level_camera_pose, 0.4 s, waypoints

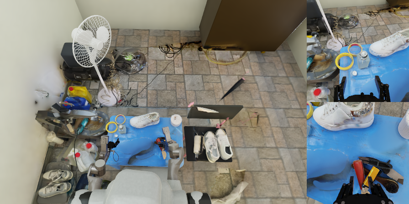R 82 1298 294, -25 88 40, 96 18 22, 34. L -285 1216 299, 12 58 81, 99 -1 -14, 70. Camera 1410, 1 89 45, 100 -1 0
R520824323475588540596518522034 L429804325512558581599499486070

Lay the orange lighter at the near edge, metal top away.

R524826324478588542597525498033
